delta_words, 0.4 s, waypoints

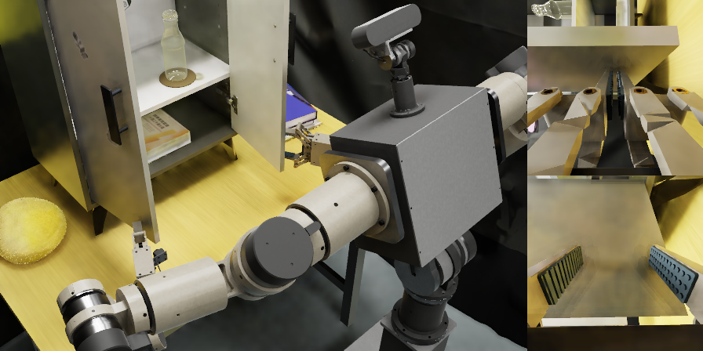R 35 1060 1386, -95 0 31, 0 100 0, 68. L -294 1075 1070, -26 0 96, 0 100 0, 4. Base. Camera 1248, 0 65 76, 100 0 0

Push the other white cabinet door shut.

R left 15 up 1 near 8 cw 1 close 1 L right 9 up 1 away 12 ccw 1 B500500500
